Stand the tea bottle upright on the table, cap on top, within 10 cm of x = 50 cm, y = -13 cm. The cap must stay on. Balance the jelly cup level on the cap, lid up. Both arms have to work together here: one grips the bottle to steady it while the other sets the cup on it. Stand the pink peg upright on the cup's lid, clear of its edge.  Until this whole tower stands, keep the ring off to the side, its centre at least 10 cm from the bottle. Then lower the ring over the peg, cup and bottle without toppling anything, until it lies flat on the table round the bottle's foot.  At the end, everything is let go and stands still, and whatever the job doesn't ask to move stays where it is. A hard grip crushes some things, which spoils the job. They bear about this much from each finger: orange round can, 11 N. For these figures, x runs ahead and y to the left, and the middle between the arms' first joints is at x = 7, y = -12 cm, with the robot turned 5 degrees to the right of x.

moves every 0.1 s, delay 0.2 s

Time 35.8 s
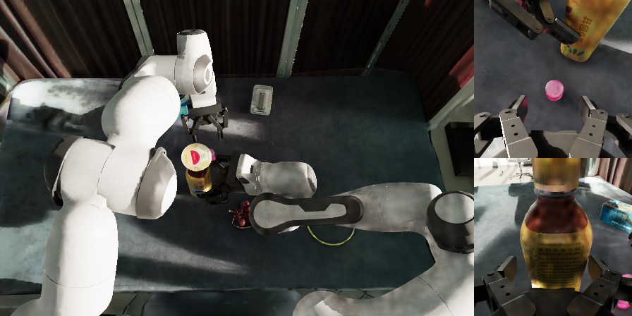C564 R472766359412545516518501598085e610693300 L478768391510589455402500478062e446656316

R499493503
R500495502
R501497501
R502499501
hold
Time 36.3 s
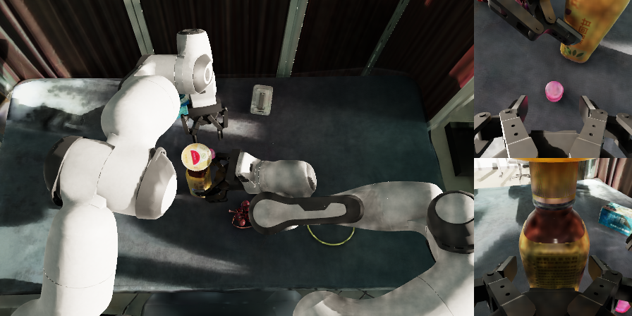C564 R471764359412544516519501598085e610692300 L478767391510589455402500479062e446656315

R511498498 L500511496
R520497495 L501521492
R529495492 L502530489
R534492487 L503537488
R539488483 L505538489
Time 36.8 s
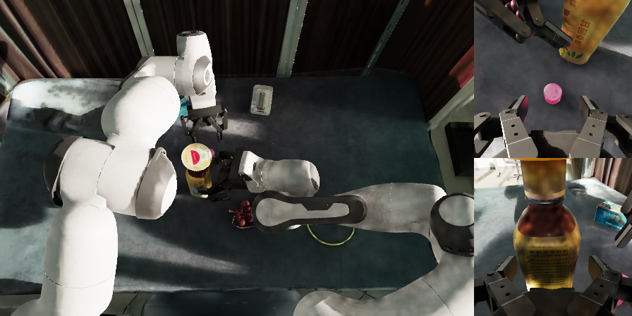C564 R477764361412545518521502598085e614692294 L477771388510588454402499478062e446657316

R541485481502497501500 L506538490
R543486481503496501500 L506529495
R544487483504496501500 L505519499
R535489486504496501500 L505512503
R534491488504496501500 L505508505503501499500
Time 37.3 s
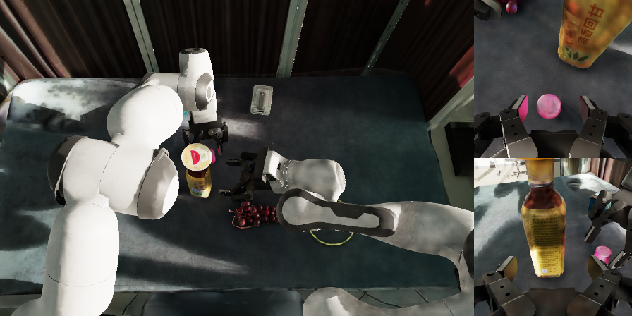C564 R496762358413547516520503598085e624691278 L478780384509588454402498478062e447657316

R533492490504495502500 L505507505503501499500
R532492491504495502500 L505507505
R534491493504495503500 L504507503
R536491495504495503500 L502506501
R537491497504495504500 L501505501
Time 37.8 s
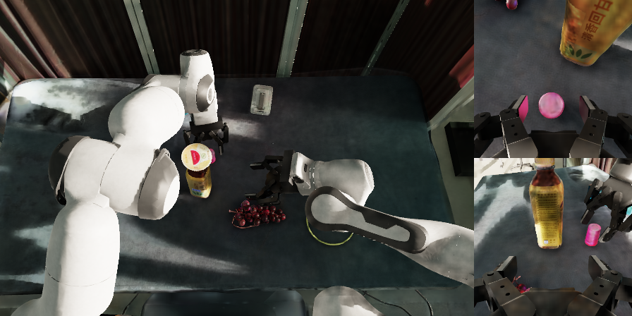C564 R511762355415551513517503598085e629691262 L479780385509589456402499478062e447658316

R539491500504495504500 L500503501
R540491502503495505500e503513469
R540491502503495505500e502510474
R526491503503496505500
R526492503504496505500
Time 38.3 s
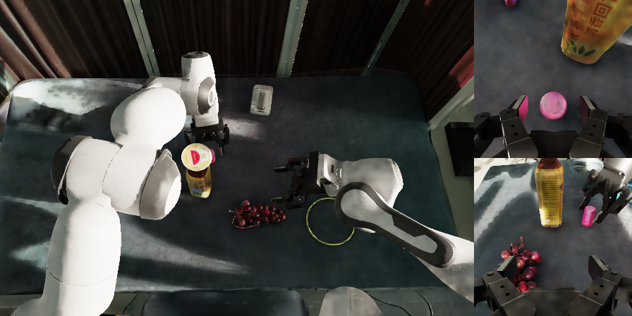C564 R529762353416553510514503599085e631691249 L479782385509589456402499479062e447658316

R528492501504495505500
R535492501503495504500
R529491502503496505500
R531491502504496505500
R532491502504496505500
